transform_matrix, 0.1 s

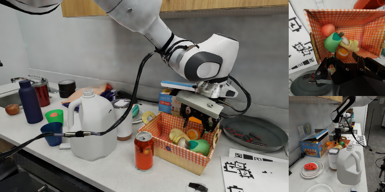R 688 -86 84, 1 20 -98, -11 98 19, 68. Camera 178 -348 448, 64 67 -38, 72 -70 -1
matrix: -0.994 -0.105 0.005 0.688 -0.102 0.975 0.196 -0.086 -0.026 0.194 -0.981 0.084; gripper: 0.068

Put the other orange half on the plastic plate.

matrix: -0.994 -0.113 0.012 0.693 -0.108 0.974 0.197 -0.083 -0.034 0.195 -0.980 0.059; gripper: 0.067
